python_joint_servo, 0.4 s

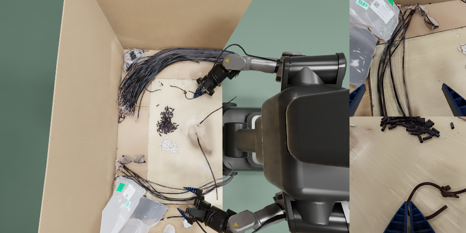R joints 20 -23 -9 -93 95 -52 1, 274 -242 10, 57 55 -61, 70 -72 1, 3. L joints 20 11 21 -122 -123 -56 -46, 347 304 130, 79 -24 -57, -28 -96 1, 101. Camera 405 -11 1096, -1 -10 -100, -100 -2 1
right.servo_j([0.343, -0.394, -0.163, -1.626, 1.657, -0.910, 0.011])
right.gripper.move(0.003)
left.servo_j([0.353, 0.193, 0.366, -2.122, -2.154, -0.969, -0.807])
left.gripper.move(0.101)

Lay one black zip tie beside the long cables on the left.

right.servo_j([0.367, -0.404, -0.164, -1.688, 1.675, -0.913, 0.064])
right.gripper.move(0.000)
